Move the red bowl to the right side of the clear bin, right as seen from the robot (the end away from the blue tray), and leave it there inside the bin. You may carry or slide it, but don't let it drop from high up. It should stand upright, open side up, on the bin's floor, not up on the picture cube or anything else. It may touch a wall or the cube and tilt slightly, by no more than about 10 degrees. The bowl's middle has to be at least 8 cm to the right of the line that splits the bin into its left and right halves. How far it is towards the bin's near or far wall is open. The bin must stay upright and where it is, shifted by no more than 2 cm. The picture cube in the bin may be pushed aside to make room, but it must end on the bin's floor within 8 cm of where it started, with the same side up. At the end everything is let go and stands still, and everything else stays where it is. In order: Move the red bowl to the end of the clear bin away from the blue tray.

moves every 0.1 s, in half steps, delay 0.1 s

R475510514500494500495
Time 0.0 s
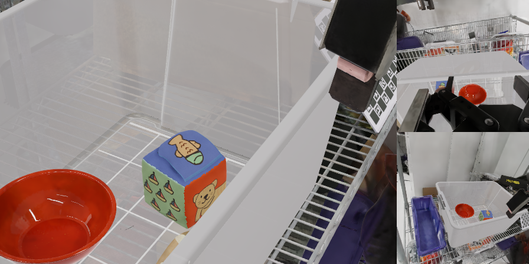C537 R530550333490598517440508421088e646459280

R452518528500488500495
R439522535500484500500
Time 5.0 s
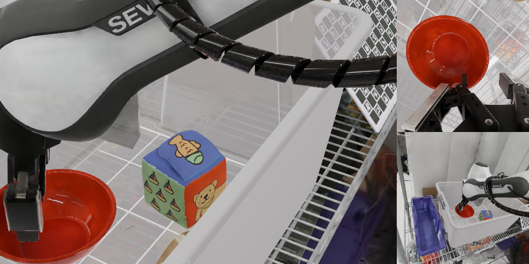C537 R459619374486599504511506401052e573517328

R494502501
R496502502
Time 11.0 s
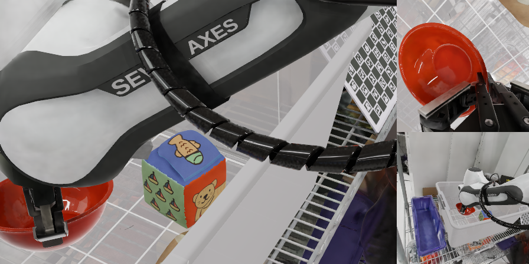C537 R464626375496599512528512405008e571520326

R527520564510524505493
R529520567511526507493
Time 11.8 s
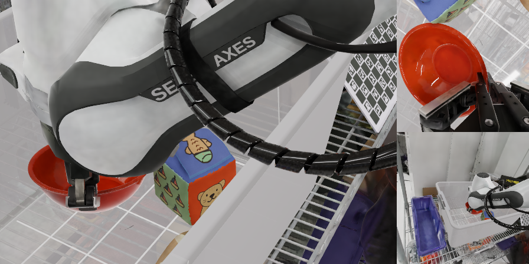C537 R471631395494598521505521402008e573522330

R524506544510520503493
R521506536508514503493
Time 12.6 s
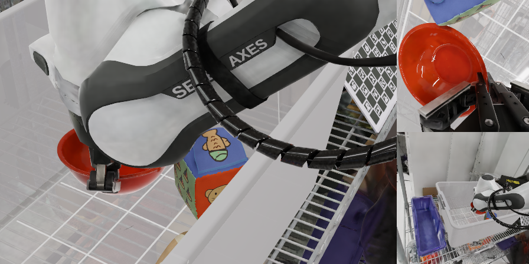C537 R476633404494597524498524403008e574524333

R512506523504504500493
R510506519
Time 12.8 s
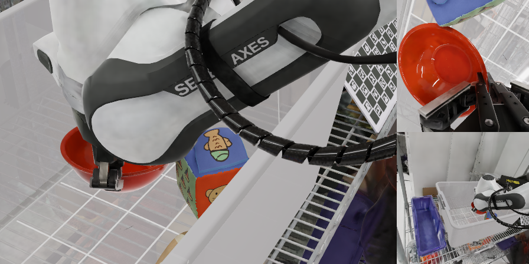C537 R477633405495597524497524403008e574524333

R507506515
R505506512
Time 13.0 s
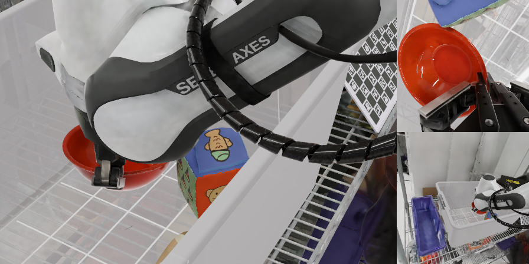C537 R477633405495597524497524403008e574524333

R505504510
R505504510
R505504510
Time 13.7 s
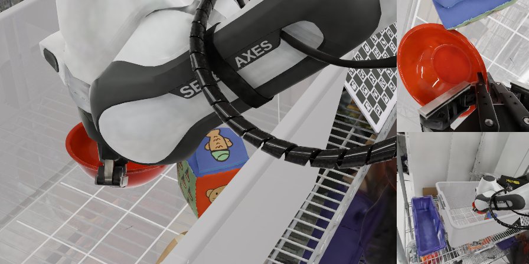C537 R477634407495597525496525403008e574525334

hold
hold
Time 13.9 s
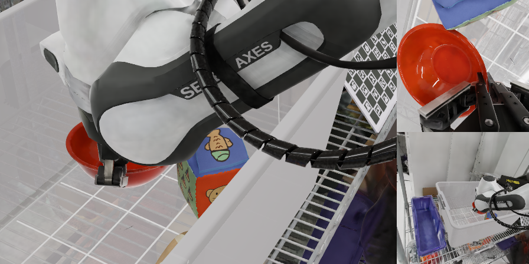C537 R477634407495596526496525403008e574525334

R500500498500500500540
R500500498500500500540
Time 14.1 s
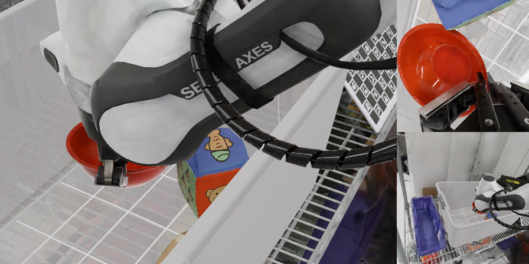C537 R477634407495596526496526403008e574525334

R500500498500500500540
R500498498500500500534
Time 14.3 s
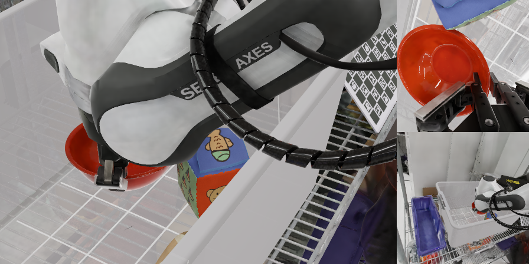C537 R478634407495597526496525403027e574525334

R500498498500500500525
R500498498500500500516
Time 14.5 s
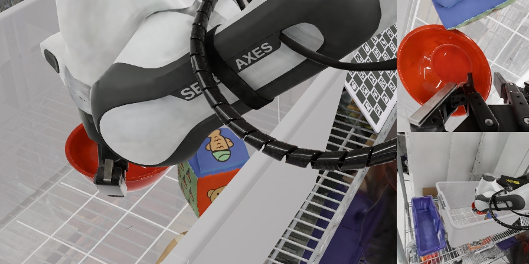C537 R478634407495597526496525403045e574525334

R500498498500500500507
hold
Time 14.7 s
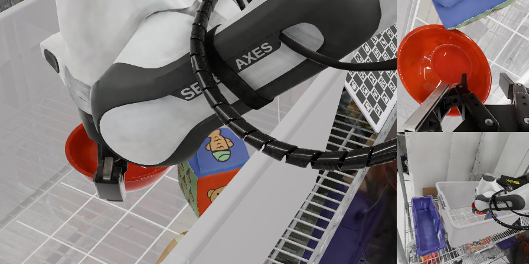C537 R477634407495596526496525403053e574525334

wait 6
R503466490
R505434482
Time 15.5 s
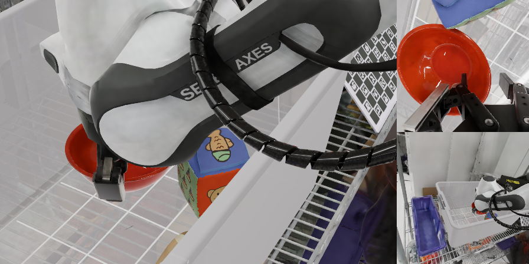C537 R477634407494596526496526403053e574524333

R508394471
R515364461
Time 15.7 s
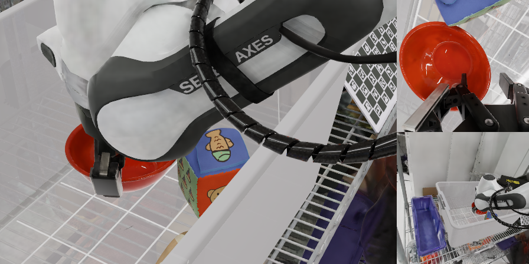C537 R476628406493596526495526404053e575520333

R524348454
R532344448497500494500
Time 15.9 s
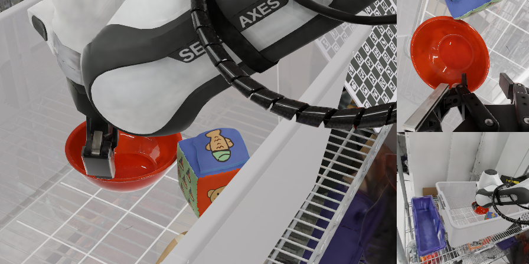C537 R475620405492596527495527404053e576515331

R536346447497500494500
R536348447495500494500
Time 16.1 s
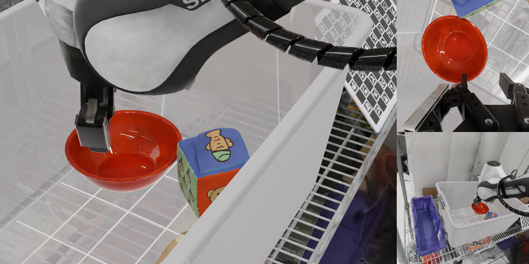C537 R475605403492596528495528404053e579505328

R534396455495500494500
R529444466495500494500
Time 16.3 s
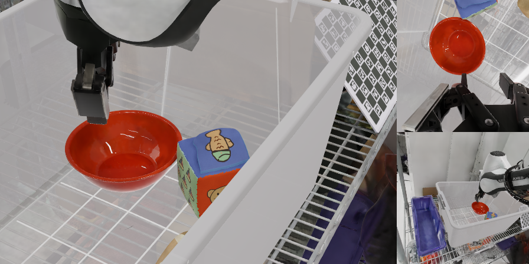C537 R477594400492596528495528404053e581498326

R524484474495500494500
R518508481494500496500
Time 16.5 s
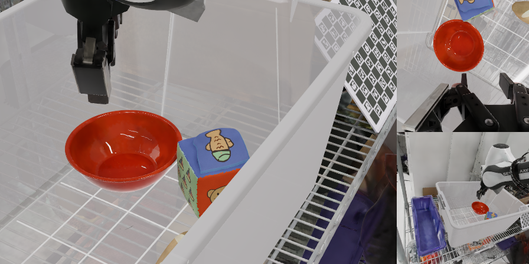C537 R478591399493596528495528404053e583495325

R513510485494500496500
R507504487
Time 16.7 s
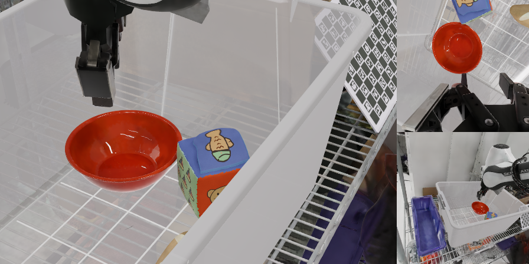C537 R479592399493596528496528404053e583495325

R503498490
R503494492
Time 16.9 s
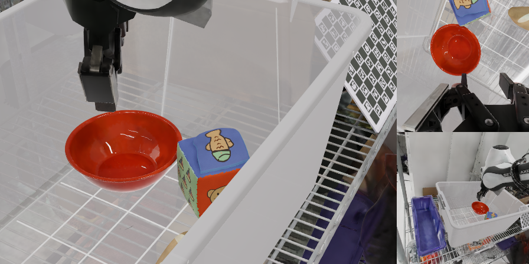C537 R479593398494596527496527404053e583495325

R502494496
R502494500
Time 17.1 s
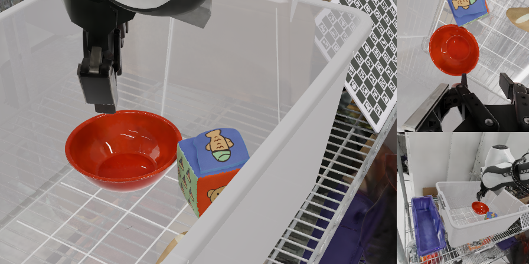C537 R479593397495596527496527404053e583495325

hold
hold
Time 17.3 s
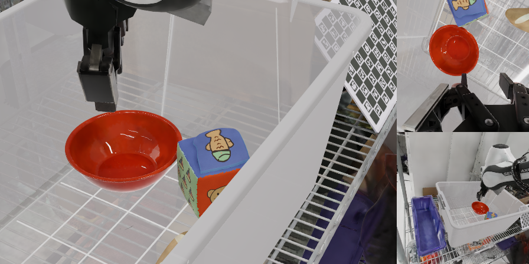C537 R480592397495596527496526404053e583495325

hold
hold
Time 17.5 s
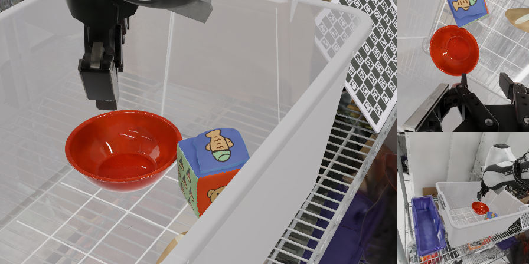C537 R480592397495596526496526404053e584494325

hold
hold
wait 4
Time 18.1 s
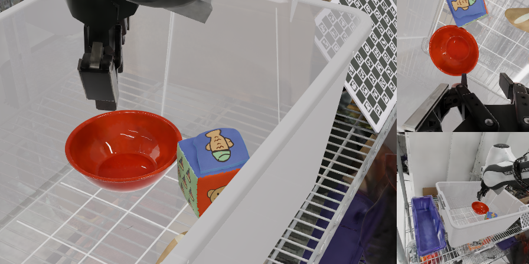C537 R480592397495596526495526403053e584494325

hold
hold
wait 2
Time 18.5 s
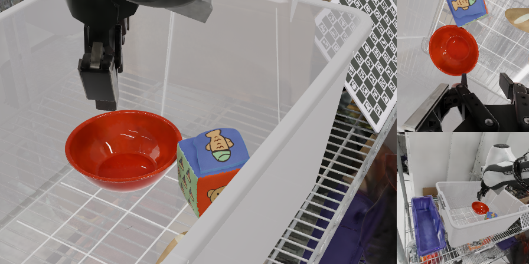C537 R480592397495596526496526403053e584494325

hold
hold
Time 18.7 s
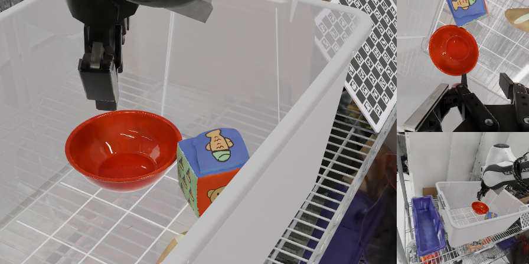C537 R480592397495596526496526403053e584494325

hold
hold
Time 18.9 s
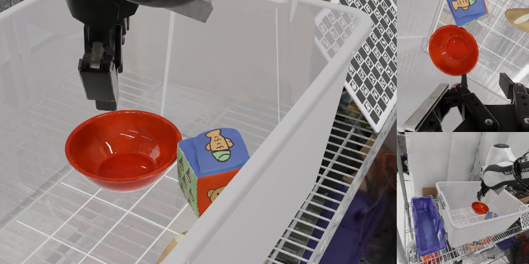C537 R480592397495596526496526403053e584494325

hold
hold
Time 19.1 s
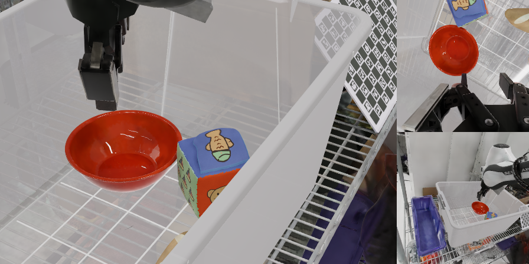C537 R480592397495596526496526403053e584494325

done
